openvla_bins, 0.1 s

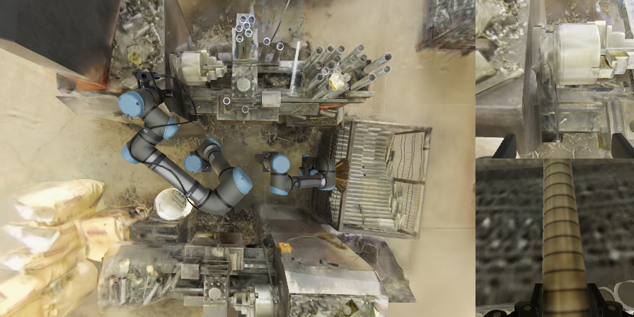R 944 160 1702, 70 4 72, 14 -99 -7, 44. L -351 -333 775, 0 -53 85, 100 0 0, 87. Camera 2141, 0 4 -100

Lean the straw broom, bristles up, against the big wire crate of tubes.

128 128 129 128 128 128 13 128 128 128 128 128 128 254
